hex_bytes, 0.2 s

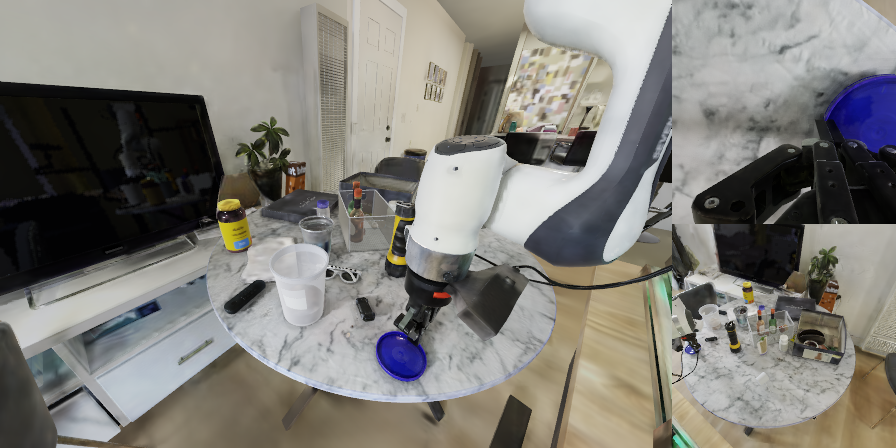R 149 371 264, 0 100 0, -78 -1 -63, 3. Camera 391, 0 45 89, 100 0 0

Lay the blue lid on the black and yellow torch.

7E77B15FD800800800FFF
